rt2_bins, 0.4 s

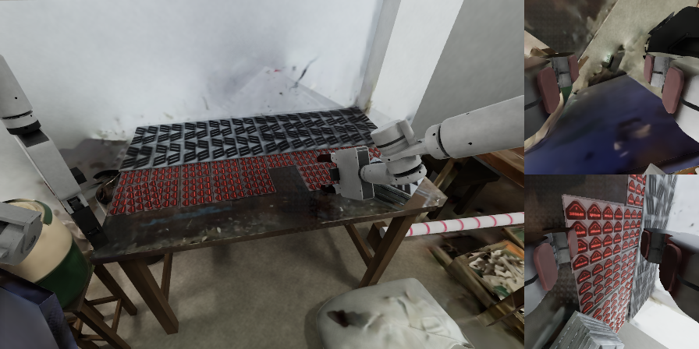R 828 -224 73, 76 20 -61, 60 12 79, 98. L 444 442 186, -6 -2 -100, -66 -75 5, 102. Base. Camera 61 0 698, 77 2 -64, 2 -100 0

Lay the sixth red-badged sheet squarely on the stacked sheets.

0 113 124 131 128 128 128 6 128 128 128 128 128 128 0 128 128 128
